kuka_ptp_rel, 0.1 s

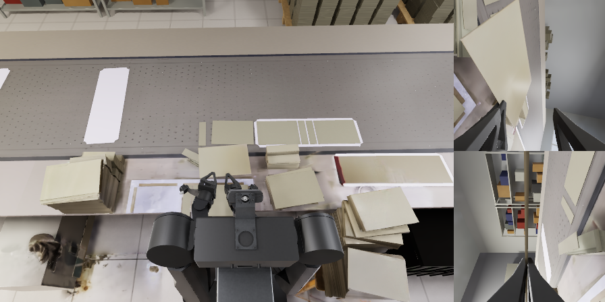R joints 10 0 39 -105 -84 -8 -22, 350 44 157, 96 28 0, 0 0 -100, 2. L joints -19 10 -13 144 64 53 -23, 305 110 227, 92 -24 -31, 30 -10 95, 52. Camera -159 43 1249, 50 0 -86, 0 -100 -1

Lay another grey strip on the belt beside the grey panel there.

R: GRIP(0.0)
L: PTP_REL {A1 -2.17, A2 -1.53, A3 0.78, A4 -4.06, A5 4.40, A6 -10.15, A7 3.06}
L: GRIP(47.6)
